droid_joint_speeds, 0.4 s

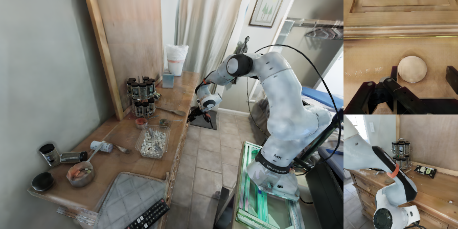R joints -40 52 0 -102 88 150 -133, 553 -375 118, 61 16 -78, -24 97 2, 71. Camera 238 599 817, 37 -75 -55, -88 -47 6

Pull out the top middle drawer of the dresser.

[0.01, 0.08, 0.01, 0.08, 0.03, 0.01, -0.02, 0.20]
